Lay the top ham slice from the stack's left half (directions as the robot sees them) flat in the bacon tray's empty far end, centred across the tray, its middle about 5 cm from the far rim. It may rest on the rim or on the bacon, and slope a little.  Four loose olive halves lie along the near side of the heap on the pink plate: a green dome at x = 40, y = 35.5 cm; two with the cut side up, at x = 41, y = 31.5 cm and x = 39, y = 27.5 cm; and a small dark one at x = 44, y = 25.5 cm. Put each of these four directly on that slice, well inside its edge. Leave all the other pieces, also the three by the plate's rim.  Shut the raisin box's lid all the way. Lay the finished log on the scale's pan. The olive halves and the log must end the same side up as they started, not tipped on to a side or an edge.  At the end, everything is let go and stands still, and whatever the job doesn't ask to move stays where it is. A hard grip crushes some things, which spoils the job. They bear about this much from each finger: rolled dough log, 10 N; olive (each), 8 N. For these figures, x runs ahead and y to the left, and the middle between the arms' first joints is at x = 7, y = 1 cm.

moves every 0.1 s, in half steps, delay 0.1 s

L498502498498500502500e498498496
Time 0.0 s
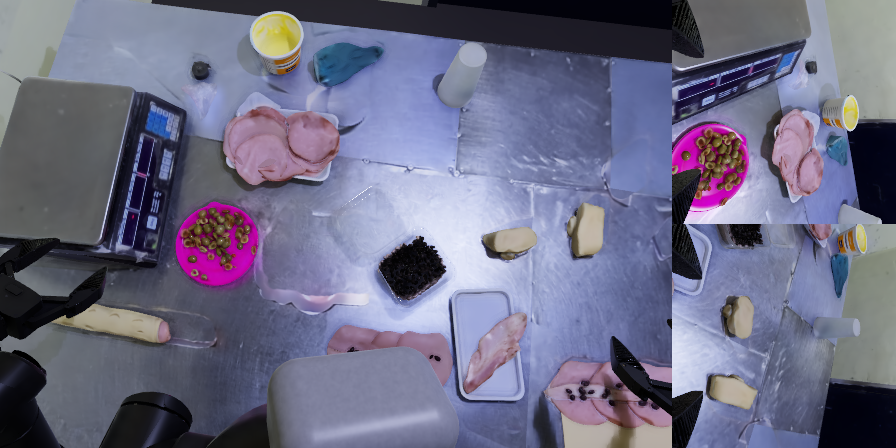C574 R613689267477556579596501527093e589703173 L393692295537559572588502453092e394702197

L489510495495504511500e493490489
L479522492492508521500e483476476
L471532487487512529500e478464464
L464540480482518536500e470452461
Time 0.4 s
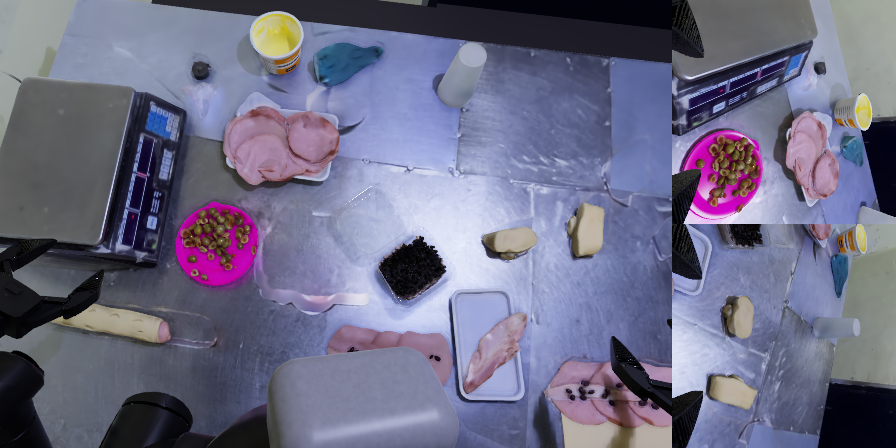C574 R613689267477556579596501527093e589703173 L390694294533565568586509449092e392699194

L458544478478522542500e463440457
L457550476477528547500e462428458
L461552472473536549500e460420460
L465556469471540547500e461414468
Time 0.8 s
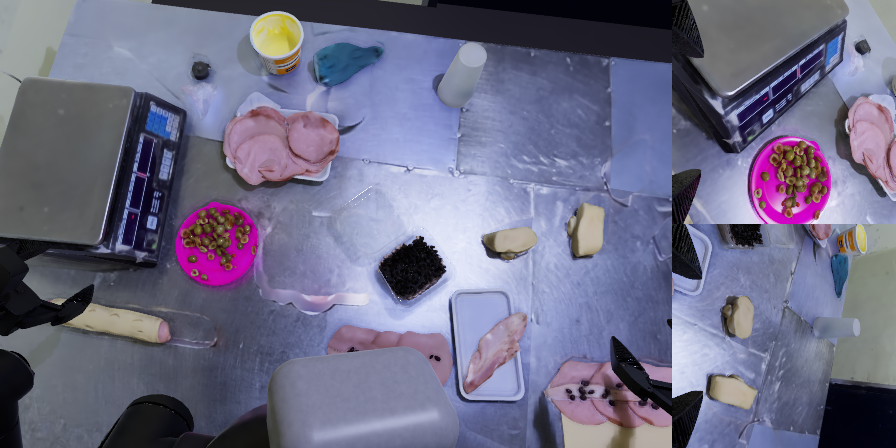C574 R613689267477556579596501527093e589703173 L382703291521582553569526432092e386687186

L470558467470544543500e461410474
L480562464470548537500e464408482
L486562459469550533500e467410491
L493562454469552527500e470414501
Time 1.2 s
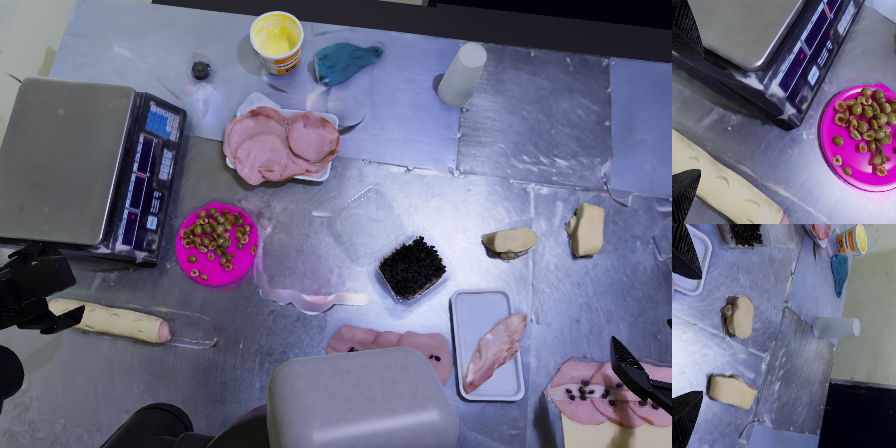C574 R613689267477556579596501527093e589703173 L378714285508595531534526410092e379670181

L499560452470550521500e473420509
L503556451472546517500e477430512
L505550451475540511500e482442516
L508540457479534506500e486454516
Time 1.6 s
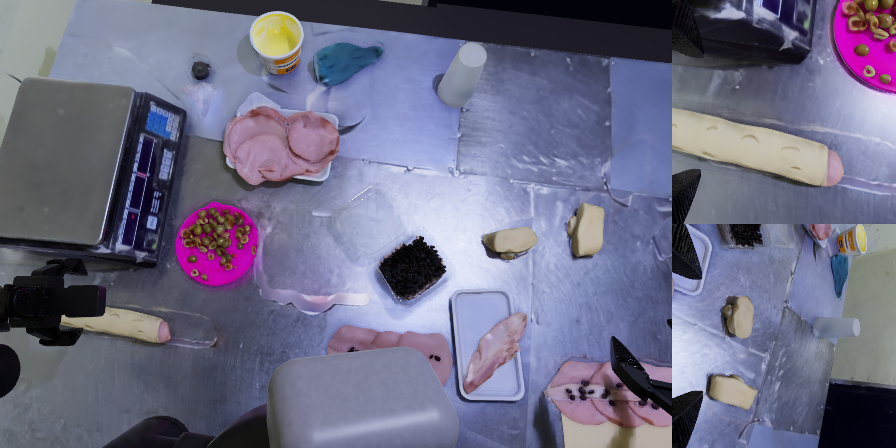C574 R613689267477556579596501527093e589703173 L378726276501599510498510401092e374655183

L505530465484524504500e491466513
L502518480490514503500e495480509
L499506490496506502500e498492502
hold
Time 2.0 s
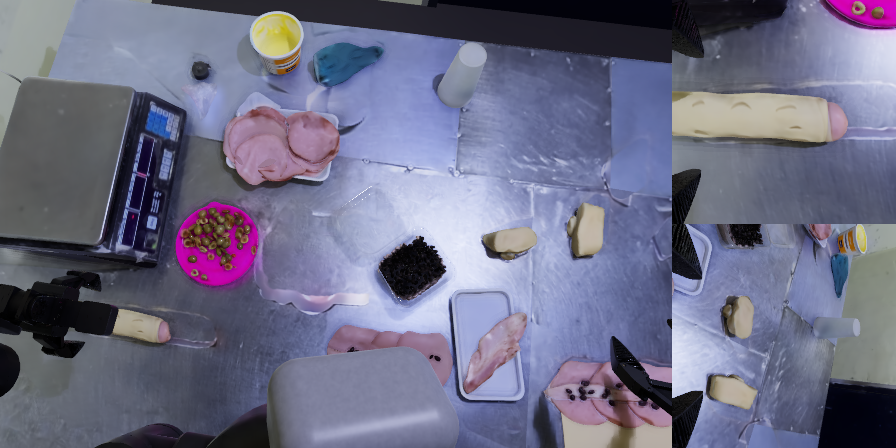C574 R613689267477556579596501527093e589703173 L379731270500600501483501401092e372649185

hold
hold
hold
L498512498500500500465
L496524500500500500465
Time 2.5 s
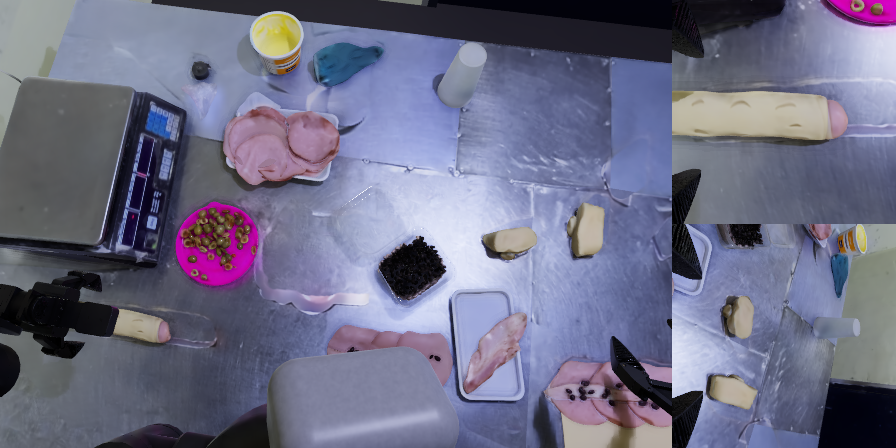C574 R613689267477556579596501527093e589703173 L379731270499600501482501402091e372649185

L496530498498500498469
L498526498498502498483
L498522498500500500495
L498520498
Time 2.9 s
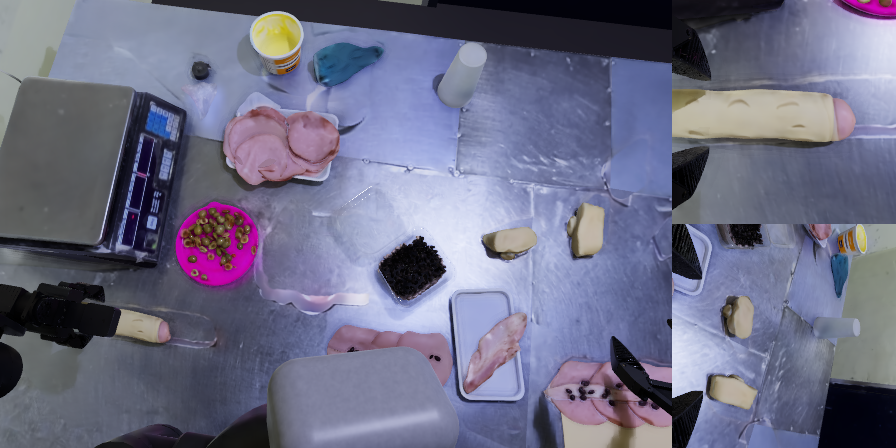C574 R613689267477556579596501527093e589703173 L378736270500600501482501402058e371649186

L500518498
L500516498
L500516500
L500514500
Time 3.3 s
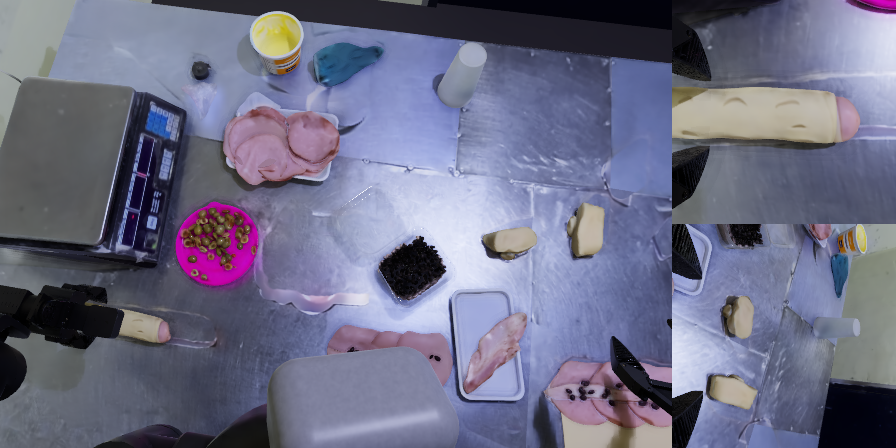C574 R613689267477556579596501527093e589703173 L378739270500600501482501402057e371650186

L500514500
L500512500
L500512498
L500512498
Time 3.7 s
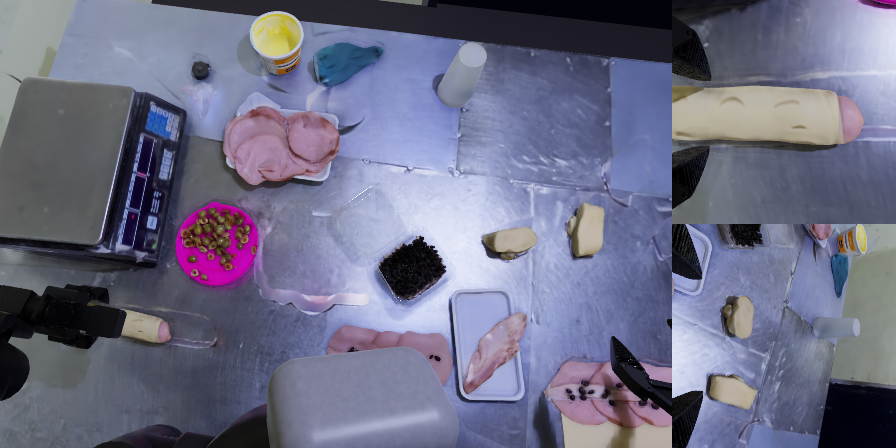C574 R613689267477556579596501527093e589703173 L378741270500600501483501402057e371650187

L500510500
L500508500
L500508500
L500508500
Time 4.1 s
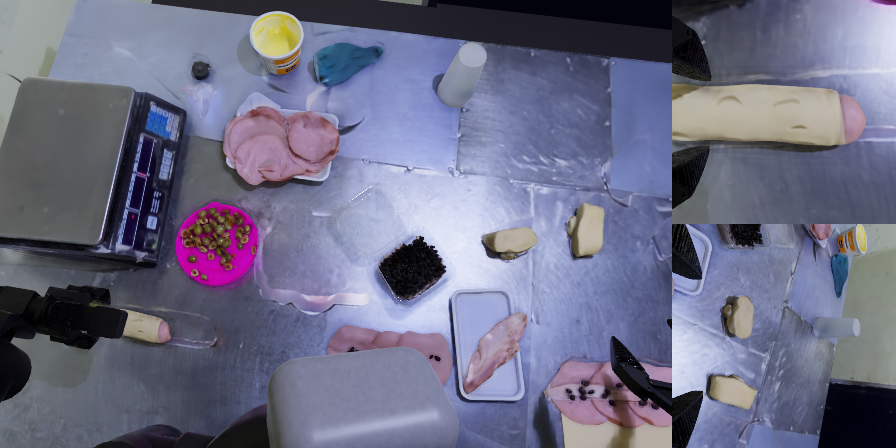C574 R613689267477556579596501527093e589703173 L378743270500600501483501402057e370650187

L500508500
L500506500
L500506500
L500506500
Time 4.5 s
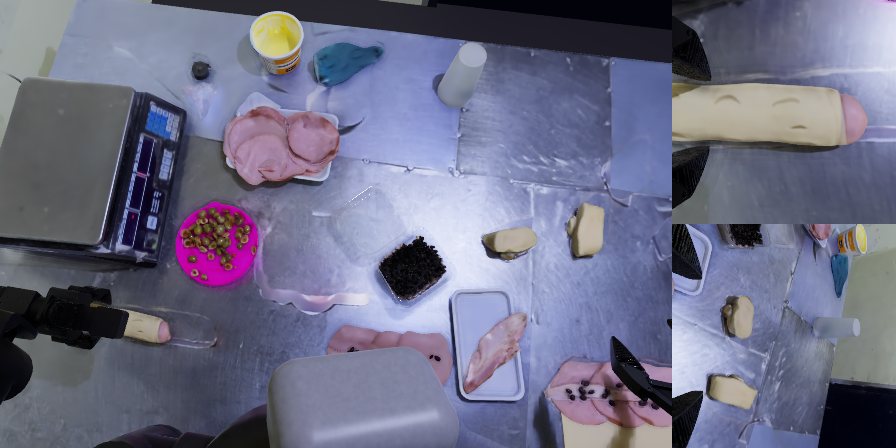C574 R613689267477556579596501527093e589703173 L378744270500600501483501402057e370650188

L500508500
L500508500
L500506500
L500506500
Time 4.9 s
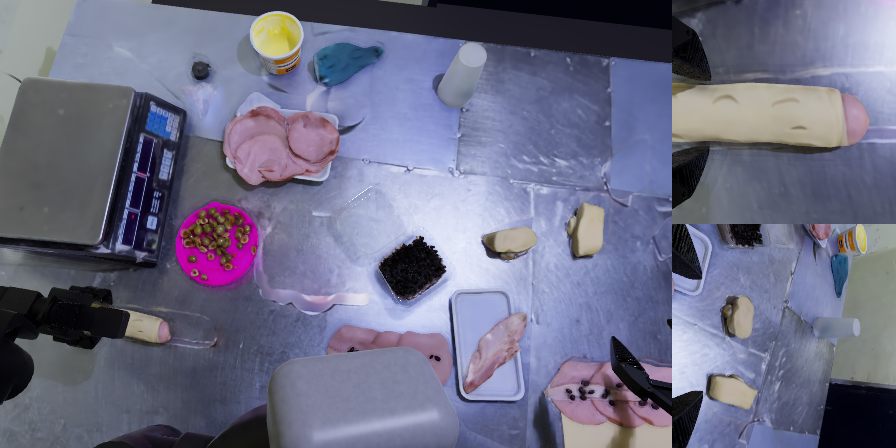C574 R613689267477556579596501527093e589703173 L378745270500600501483501402057e370650188

L500506500
L500506500
L500504500
hold
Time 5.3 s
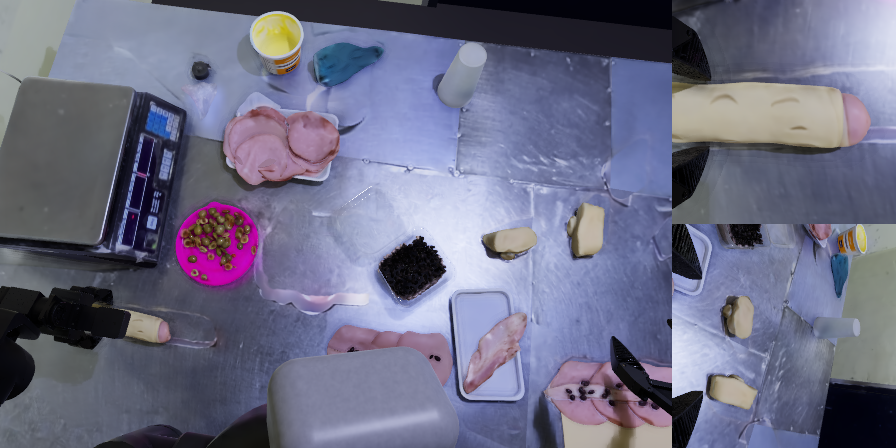C574 R613689267477556579596501527093e589703173 L378746270500600501483501402057e370650188

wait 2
L500502500500502500495
L500502500500502500495
L502500500500500500494
L502500500500500500494
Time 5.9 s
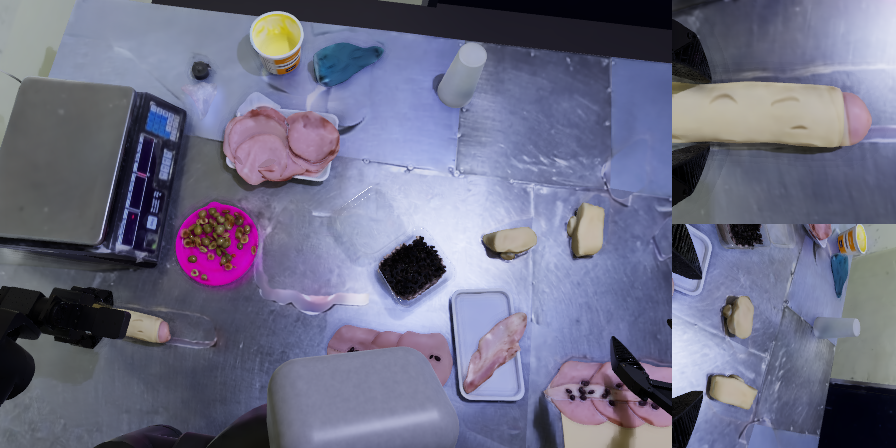C574 R613689267477556579596501527093e589703173 L378746270500600501482501402054e370650189

L502500500500500500494
L500500500500500500495
hold
hold
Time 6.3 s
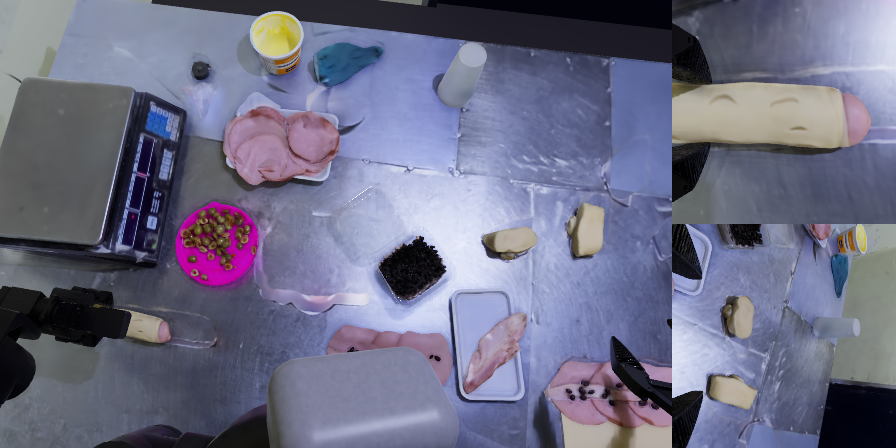C574 R613689267477556579596501527093e589703173 L378746270500600501482501402049e370650189

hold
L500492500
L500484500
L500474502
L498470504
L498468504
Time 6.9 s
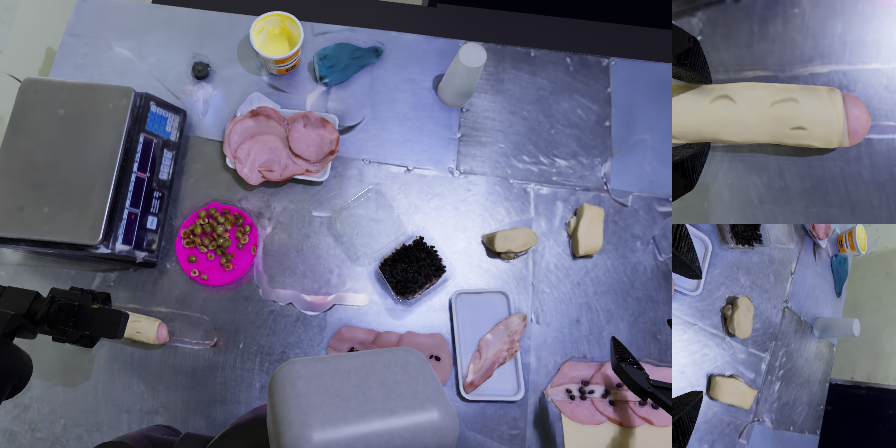C574 R613689267477556579596501527093e589703173 L378743269500600500482500402049e370650188

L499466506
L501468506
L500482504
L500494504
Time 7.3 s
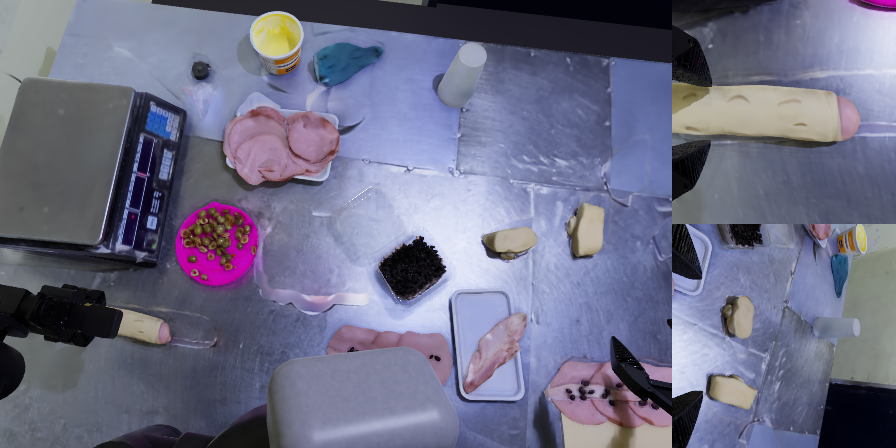C574 R613689267477556579596501527093e589703173 L378738269500600500482500402047e371649186

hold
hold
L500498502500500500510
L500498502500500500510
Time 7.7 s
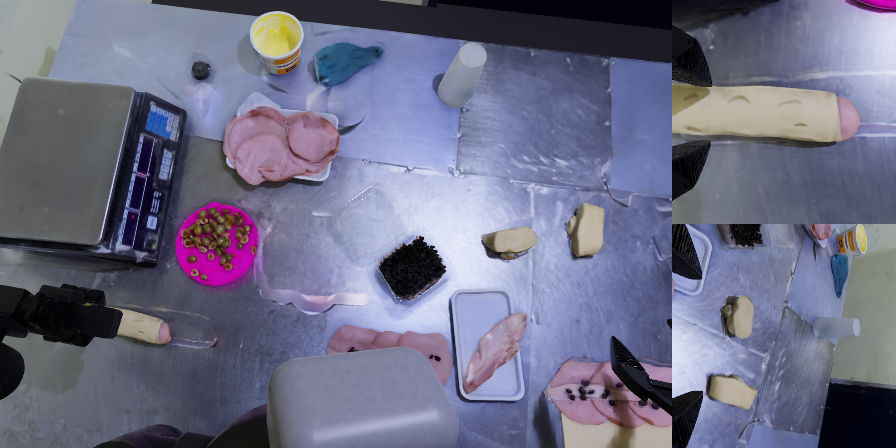C574 R613689267477556579596501527093e589703173 L378737269500600500482500402048e371649186

L500498502500500500508
hold
hold
hold
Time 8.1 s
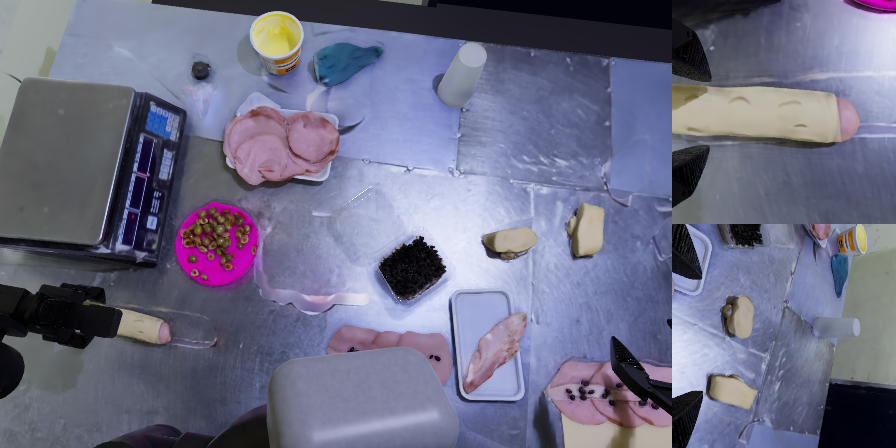C574 R613689267477556579596501527093e589703173 L378737270500600500482500402056e371649186

hold
L500508500
L500514500
L500518500
L500518498
L500516498
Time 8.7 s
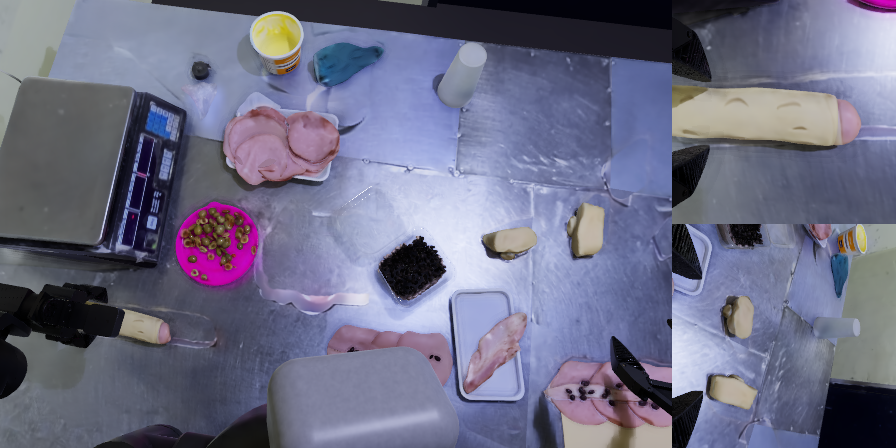C574 R613689267477556579596501527093e589703173 L378739270500600500482500402056e371650187

L500516496
L498514498
L498512496500498500500
L500512498
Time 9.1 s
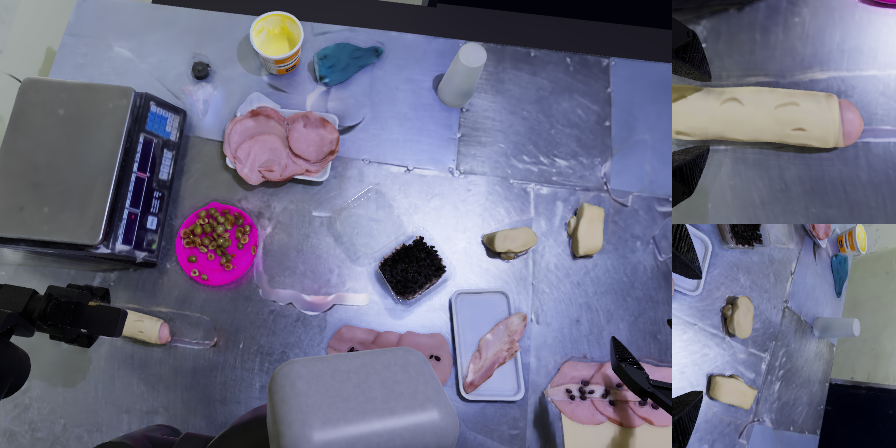C574 R613689267477556579596501527093e589703173 L378742270500600501482501402056e370650188

L500512496
L500510496
L500508498
L500508498
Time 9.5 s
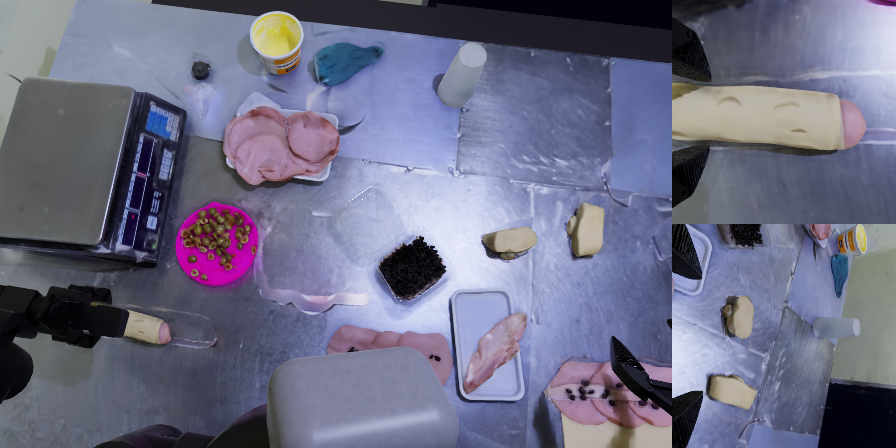C574 R613689267477556579596501527093e589703173 L378744270500600501483501401056e370650188

L498508498
L498508498
L500508498
L500508496
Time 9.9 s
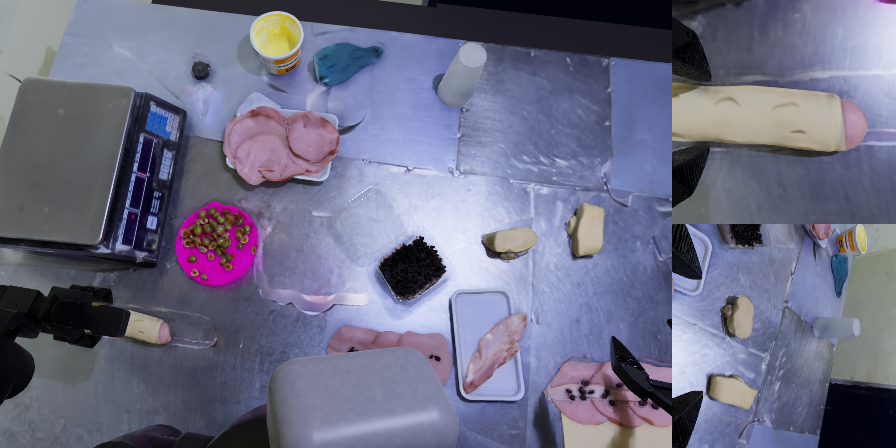C574 R613689267477556579596501527093e589703173 L378745270500600501483501401056e370650188

L500506496
L498506498
L498508498
L498508498
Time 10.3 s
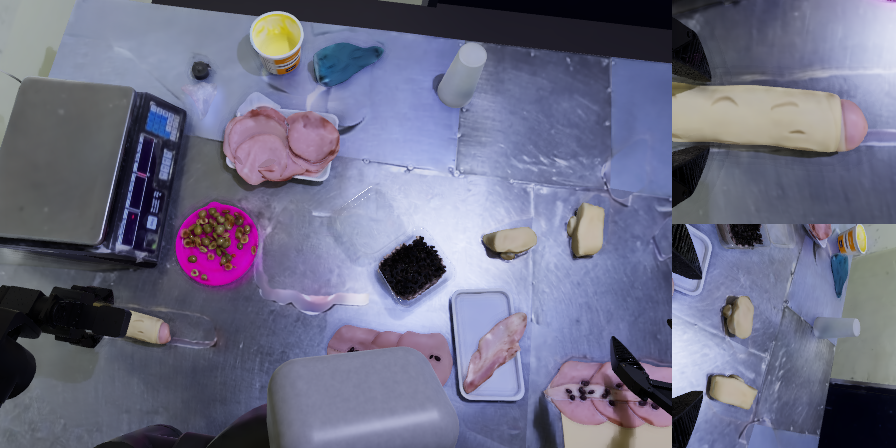C574 R613689267477556579596501527093e589703173 L378746270500600501483501401056e370650189

L500508496
L500508496
L500506496
L498502498
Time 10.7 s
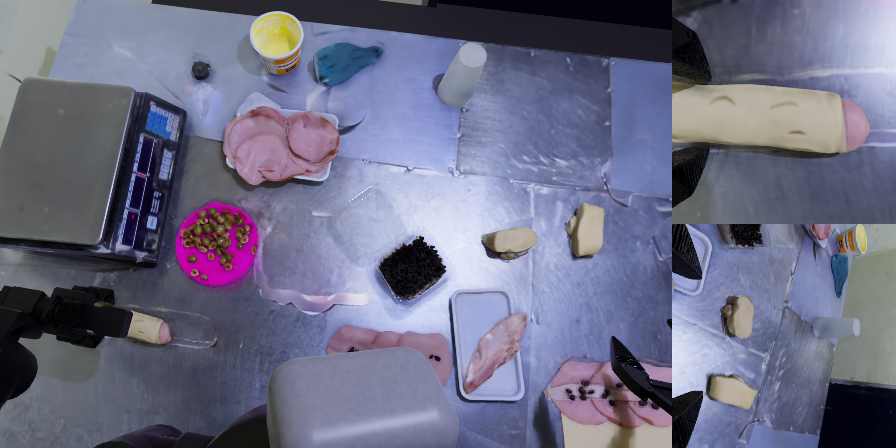C574 R613689267477556579596501527093e589703173 L378747270500600501483501401056e370650189

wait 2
L500502498500498500495
L500502498500498500495
L500500498500500500495
L500500500500500500493
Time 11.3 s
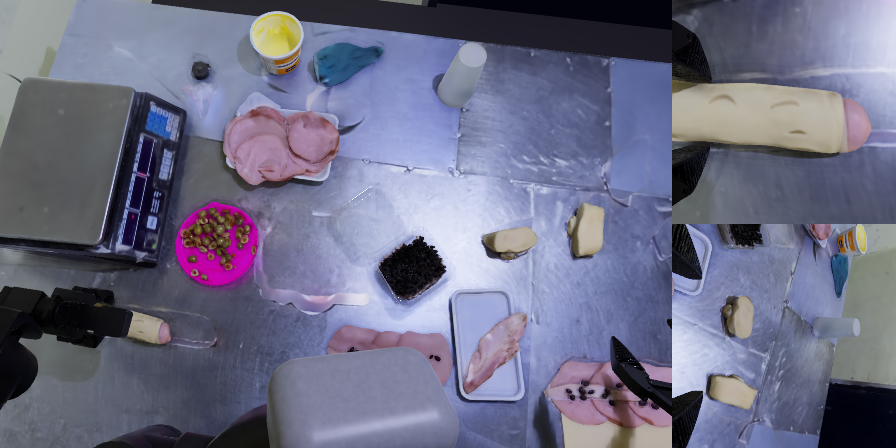C574 R613689267477556579596501527093e589703173 L378747270500600501483501401053e370650189

L500500500500500500493
L500500500500500500494
hold
hold
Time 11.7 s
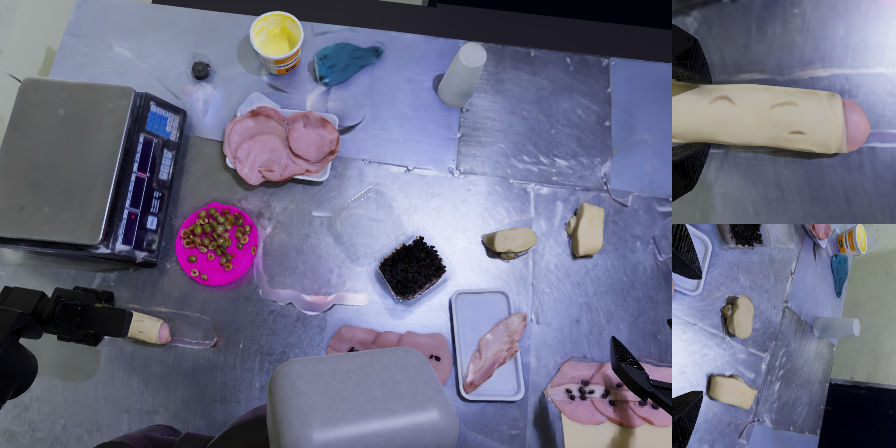C574 R613689267477556579596501527093e589703173 L378747270500600501483501401049e370650189

hold
L500500498498500500507
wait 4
L500494500
L500486500
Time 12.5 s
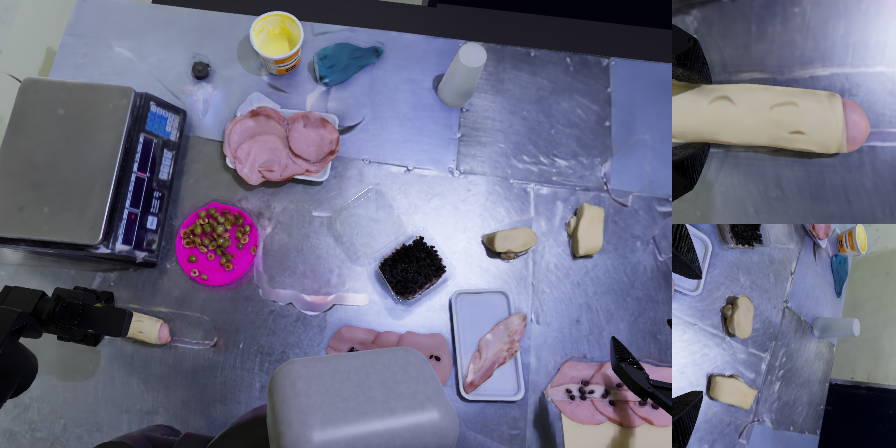C574 R613689267477556579596501527093e589703173 L378747270500600500483500401048e370650189

L500474504
L501468506
L501466508
L501466508
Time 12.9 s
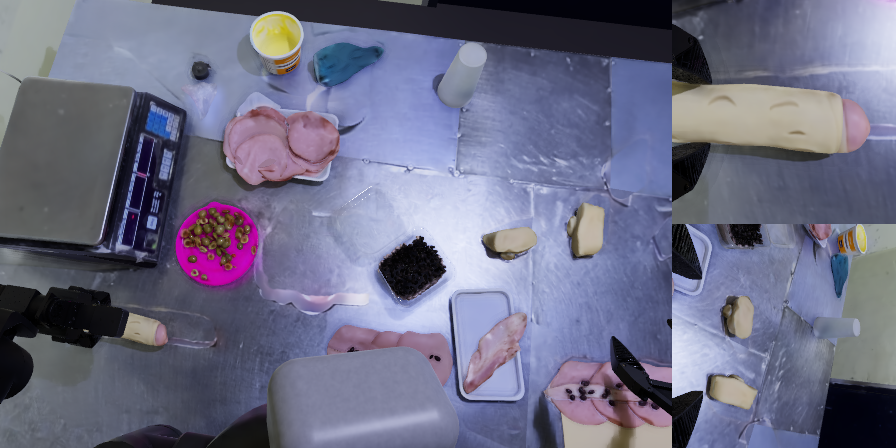C574 R613689267477556579596501527093e589703173 L378743269500600499484499401048e370650188

L501468508
L501480508
L501490508
L503496506
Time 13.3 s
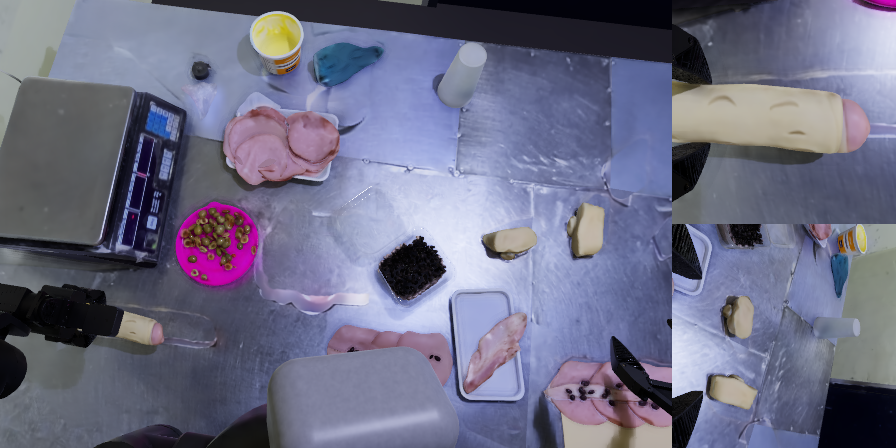C574 R613689267477556579596501527093e589703173 L378738269500600499484499401048e371649187

L503496506
L500498504
hold
hold
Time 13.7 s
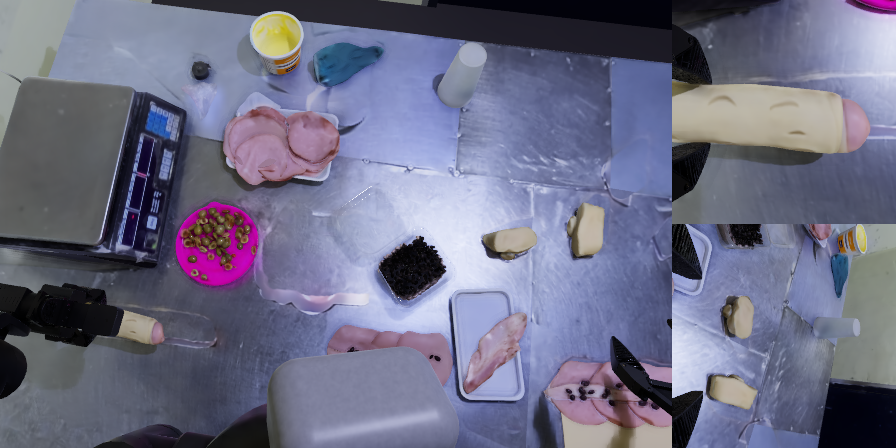C574 R613689267477556579596501527093e589703173 L378738270500600500483500401048e371650187

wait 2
L497482506500498500500e500500498
L494436517500494500500e500500500
L491386527502492502500e498498502
L493356527504492502500e498496502
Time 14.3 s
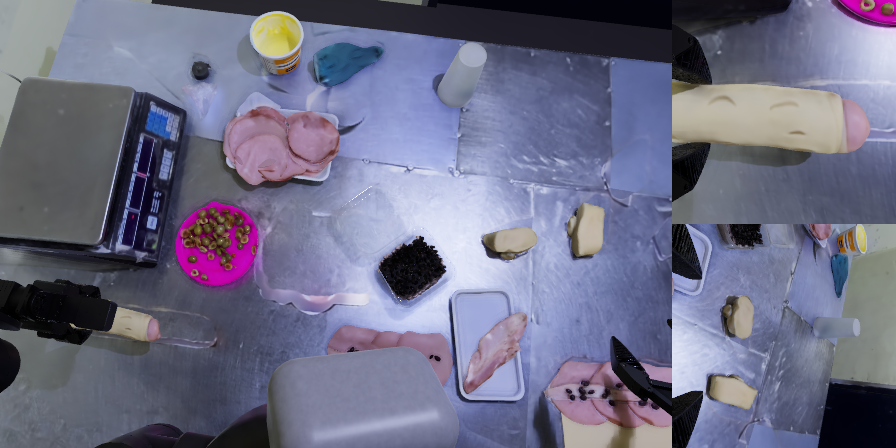C574 R613689267477556579596501527093e589703173 L378730271501600498486498401048e371650187

L498362516504494502500e498496502
L499404508e498498502
L500458504e500500502
L500490500
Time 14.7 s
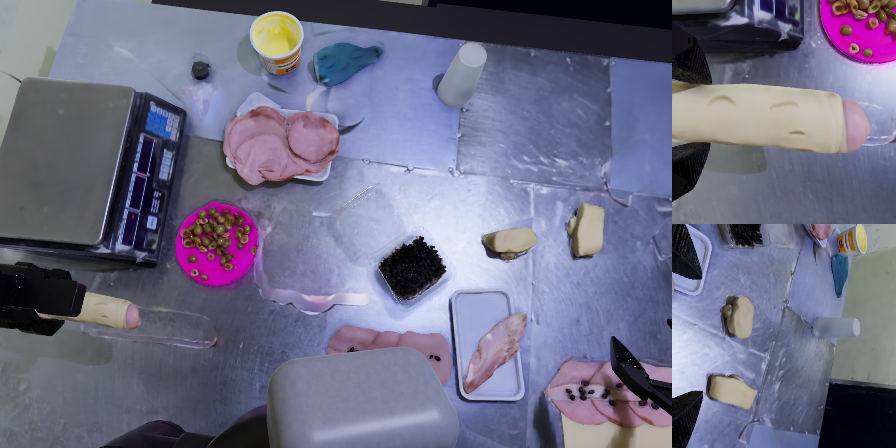C574 R613689267477556579596501527093e589703173 L378708273500600500489500401048e371649187

hold
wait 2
L496500504498498500500e497498506
L488500517498492498500e490498519
L474500537500486498500e484496538
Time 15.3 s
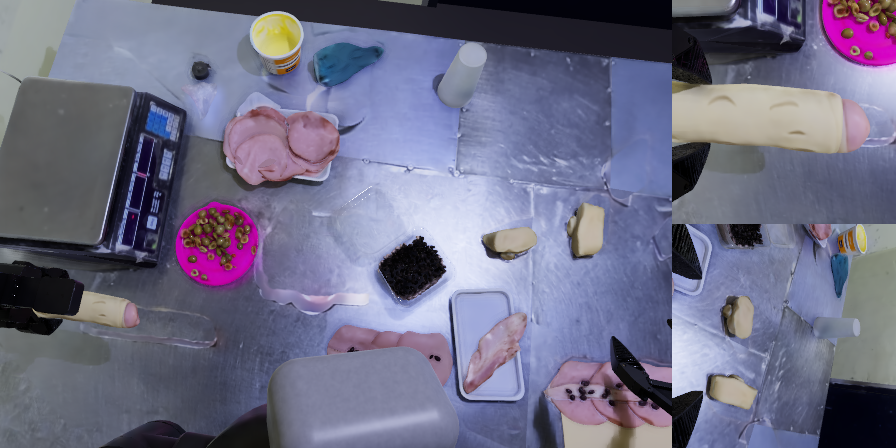C574 R613689267477556579596501527093e589703173 L377707274500600500491500400048e370649188

L461502554500480498500e479494554
L453504573500474498500e475492573
L449504588500468496500e475492589
L446506598498464496500e478492603
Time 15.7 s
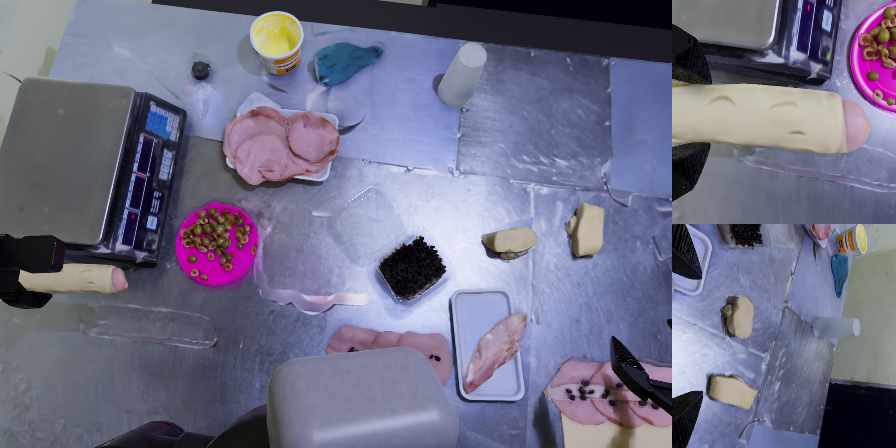C574 R613689267477556579596501527093e589703173 L369707286502600501508500400048e366648200

L446506606498460498500e484492614
L451508614498458498500e492492621
L458510617498456500500e501492627
L467512614498454500500e513494629
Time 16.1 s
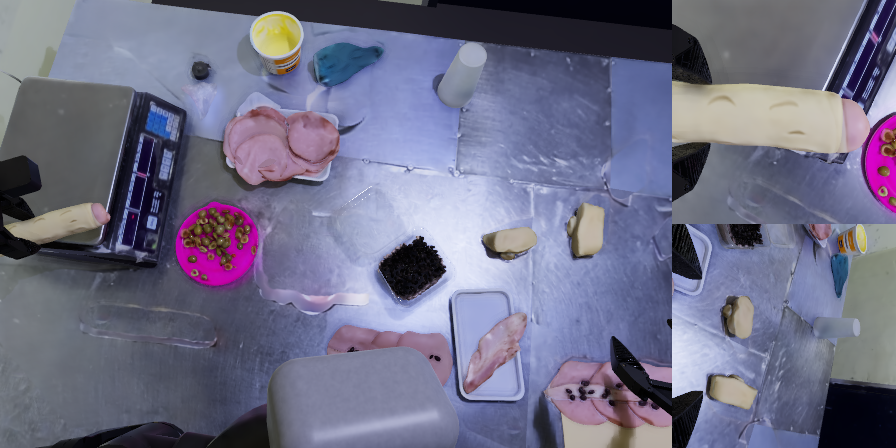C574 R613689267477556579596501527093e589703173 L358708307504600501537499407048e364646222

L479512611498454500500e523496628
L488514604498454500500e535498625
L499516593498456502500e542498618
L508514582498458504500e549500608
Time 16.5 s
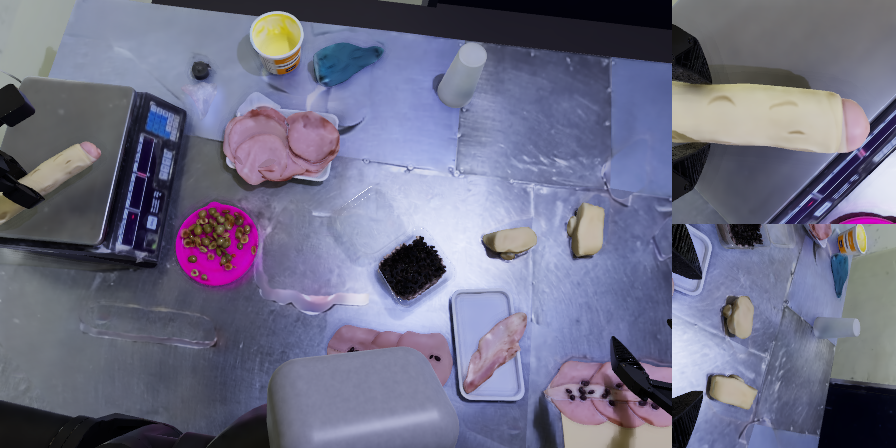C574 R613689267477556579596501527093e589703173 L353710329503600501566499425048e369646247

L517512571496462504500e554502597
L520512558496466504500e555502585
L521510546498470502500e551502569
L520508534498476502500e544502554
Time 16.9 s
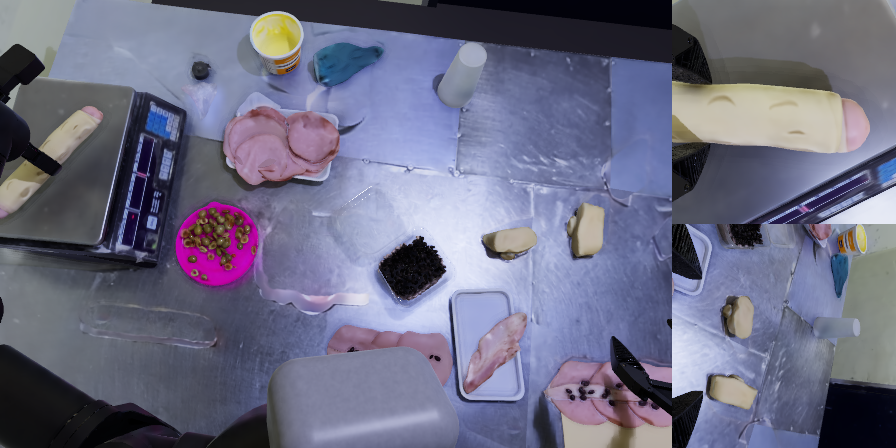C574 R613689267477556579596501527093e589703173 L356712342501600500584499446048e378646265

L516508522498482502500e534502539
L511506513498490502500e520502522
L502504504e507502507
hold
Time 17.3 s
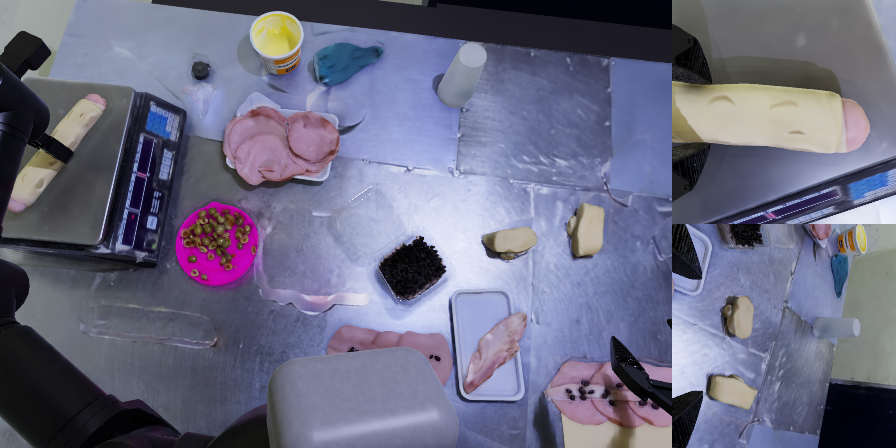C574 R613689267477556579596501527093e589703173 L359713346500600500589500455048e384646272

hold
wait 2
L500514500
L500526500
L502532500
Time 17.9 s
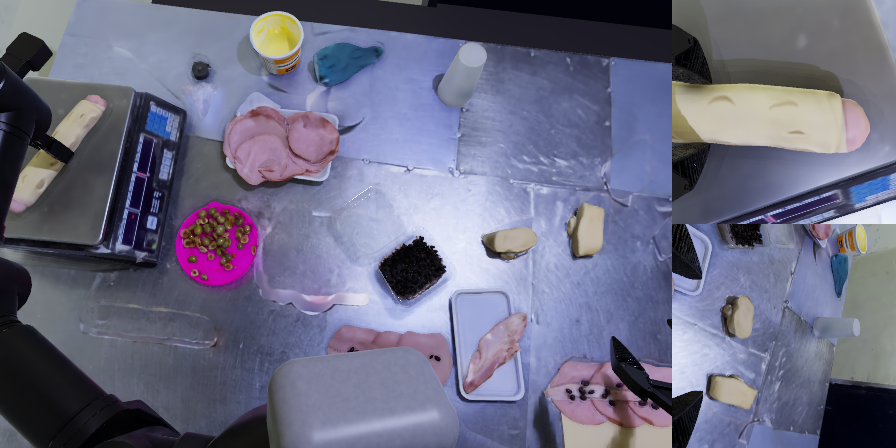C574 R613689267477556579596501527093e589703173 L359714346500600500589500455048e385646273

L502524500
L502512500500500500516
L502506500500500500516
L502504498500500500513
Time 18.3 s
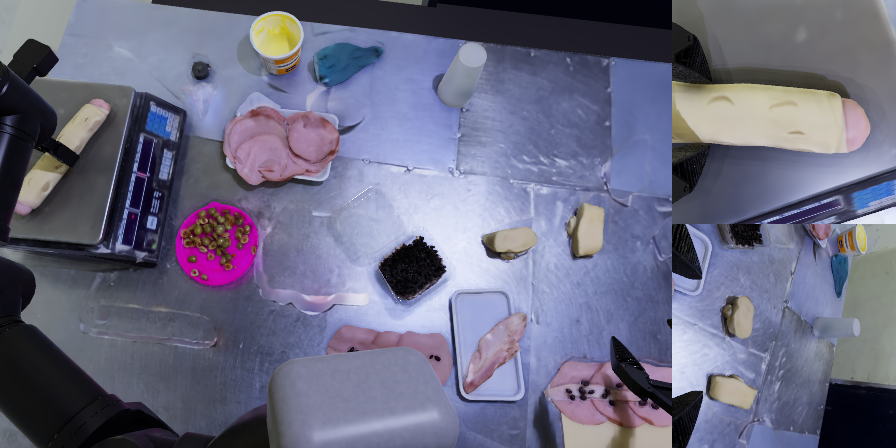C574 R613689267477556579596501527093e589703173 L359718346500600500590500455055e385648273

L500502498500500500505
L498504498
L498504496
hold
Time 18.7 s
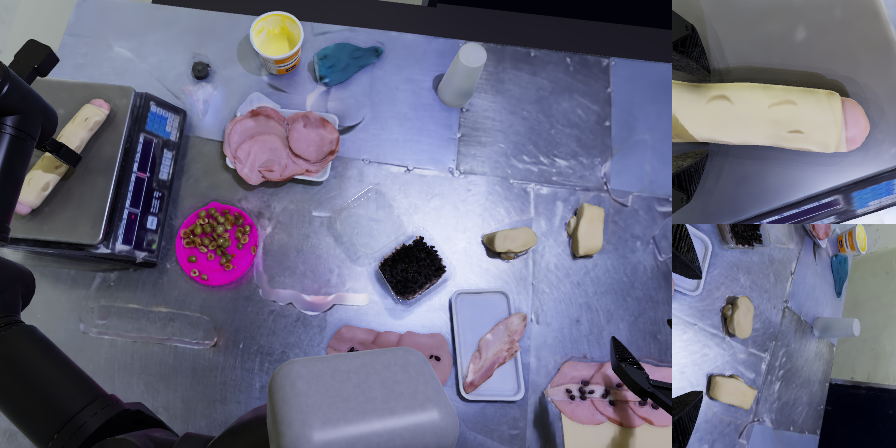C574 R613689267477556579596501527093e589703173 L359718346500600500589500455063e385648273

hold
L498488500
L500476500
L498468502
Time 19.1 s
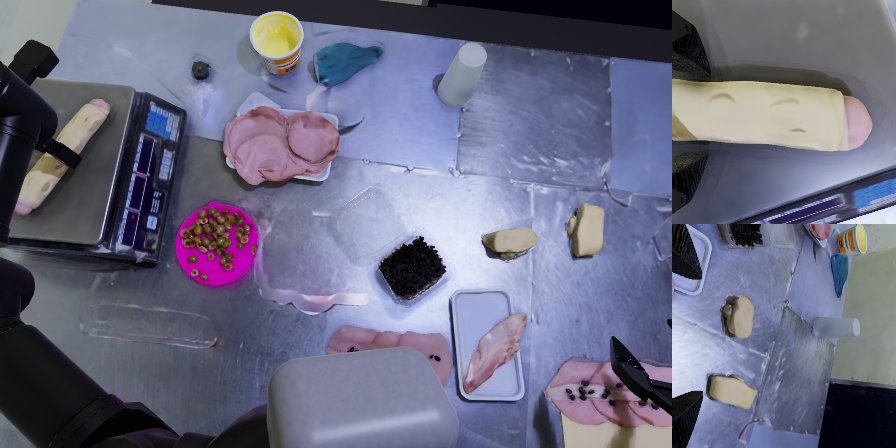C574 R613689267477556579596501527093e589703173 L359717346500600499590500455063e385648273

L500468502
L498468500
L498468500e500472498
L498468500e500470500
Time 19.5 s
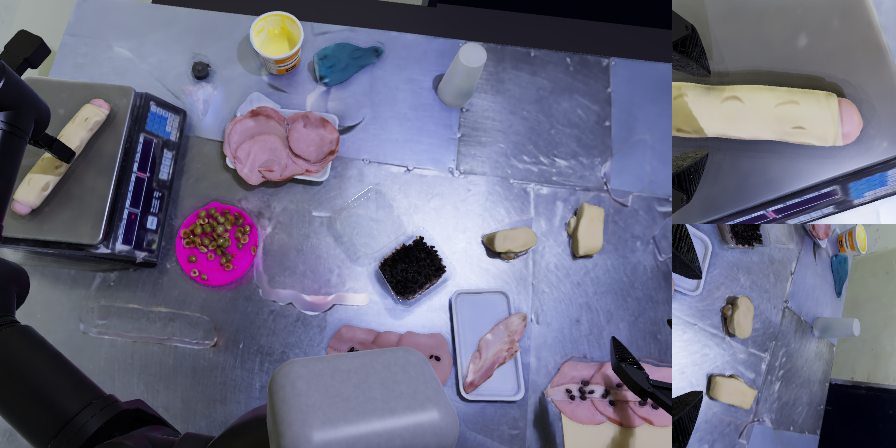C574 R613689267477556579596501527093e589703173 L359711346500600500589500455063e385645272

L494464501
L500476502
L500488504
L502496502
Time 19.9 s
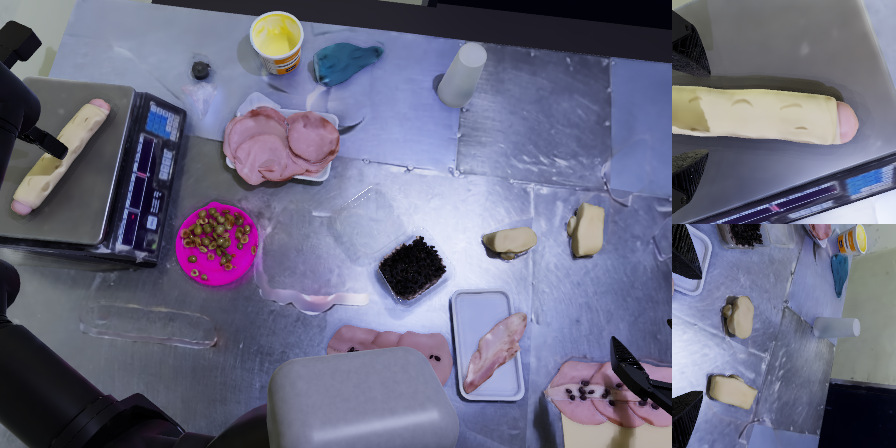C574 R613689267477556579596501527093e589703173 L359706346500600500590500456063e385641272

hold
hold
hold
hold
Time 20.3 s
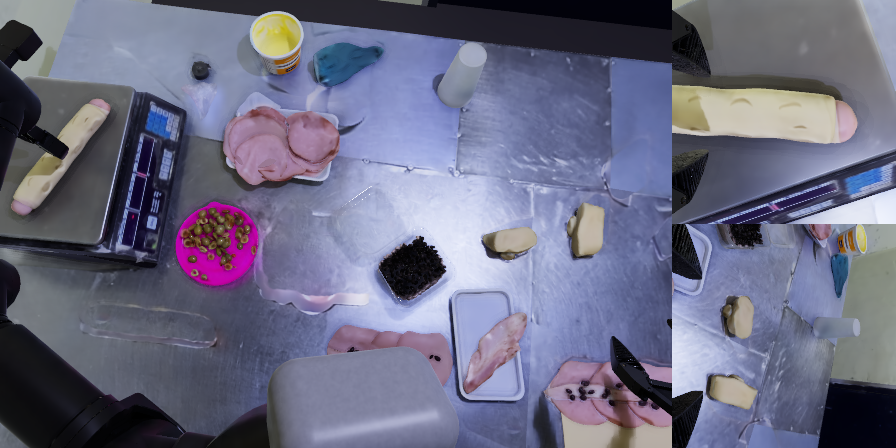C574 R613689267477556579596501527093e589703173 L359706346500600500590500455063e386640273

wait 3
L557492528500516498500e516492514
L682472574500548496500e553470545
L783454590498574496500e585448564
L690464553500552500500e558462540
L608478519500530504500e536474520
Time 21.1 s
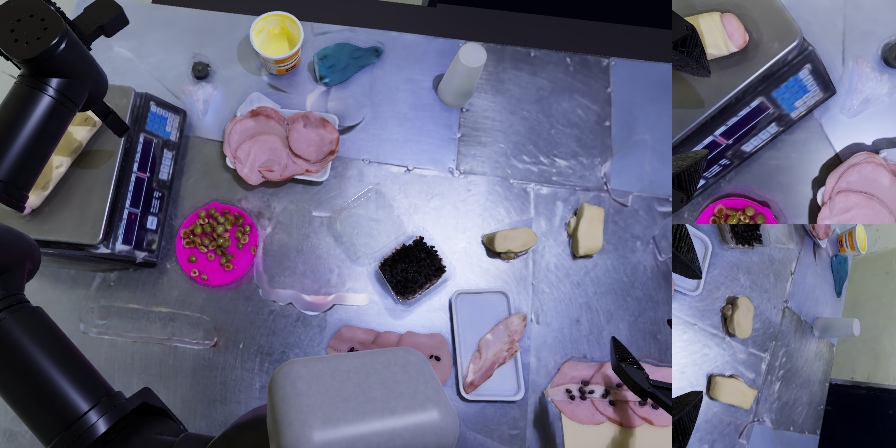C574 R613689267477556579596501527093e589703173 L395700358502600499571497429063e394635280

L541494504498512502500e515488509
L529494505500508502500
L500500500
hold
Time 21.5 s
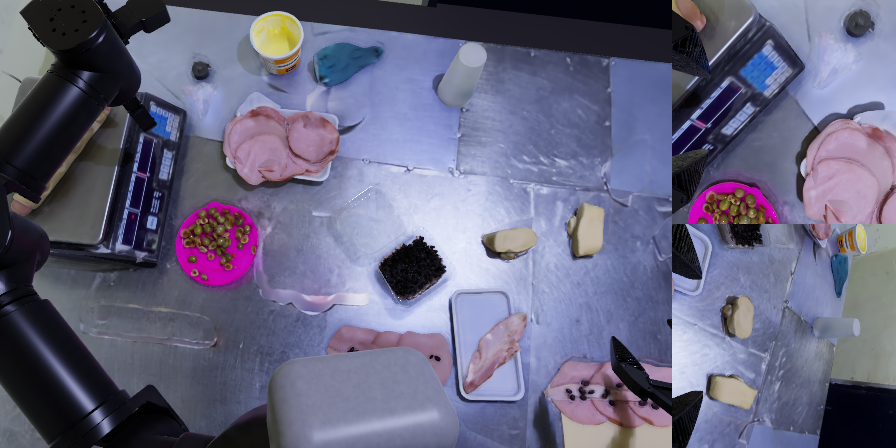C574 R613689267477556579596501527093e589703173 L404699359500600498564499423063e398632282

hold
L513512509498506500500e513504509
L554544533496520502500e549516531
L614590553494536505500e596534555
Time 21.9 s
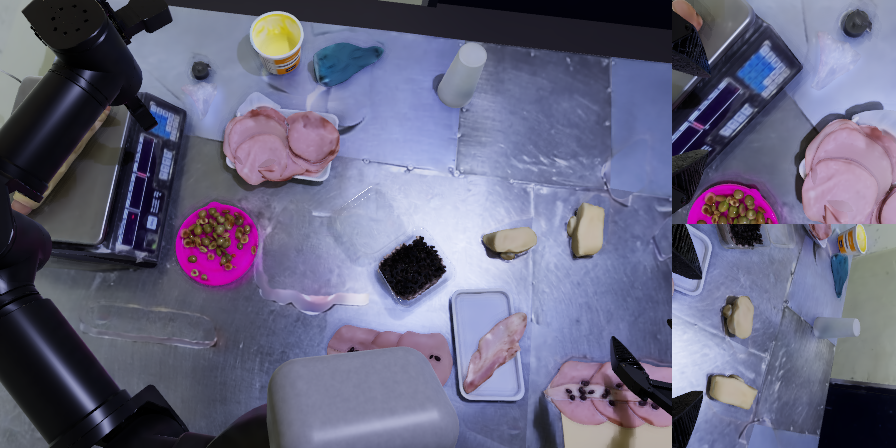C574 R613689267477556579596501527093e589703173 L406700361500600499562499421063e402634284

L666626555494546503500e631554561
L688638545496546498500e642564550
L676626526498540496500e628564531
L622586510500526496500e586546513
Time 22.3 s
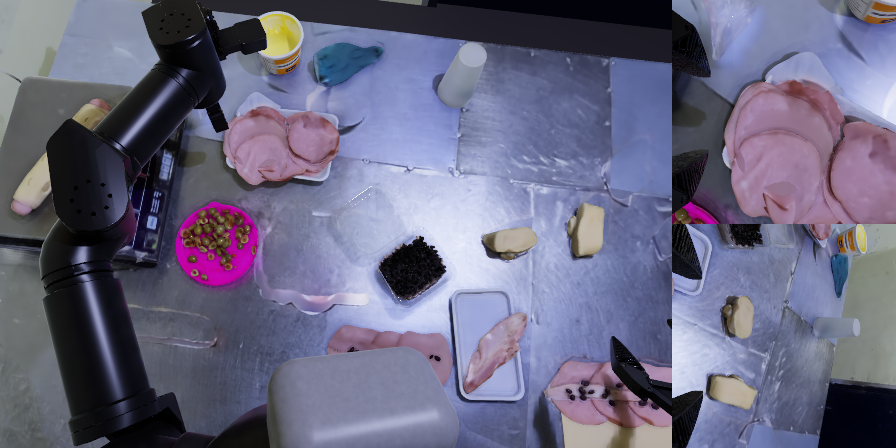C574 R613689267477556579596501527093e589703173 L438723372500600497535497406063e423642294

L552538499500510498500e533520505
L508508499
hold
hold
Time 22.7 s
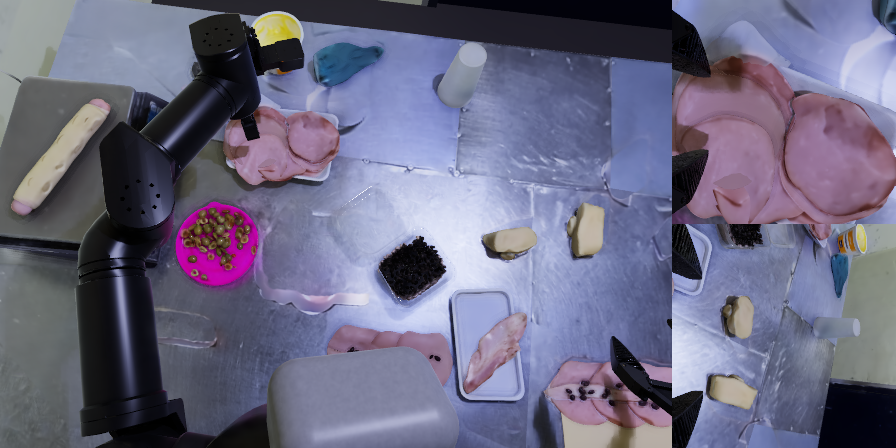C574 R613689267477556579596501527093e589703173 L449730373500600497527497404063e432647295

hold
hold
L498510502500500500460
L498516504500500500460
L500522502500500500460
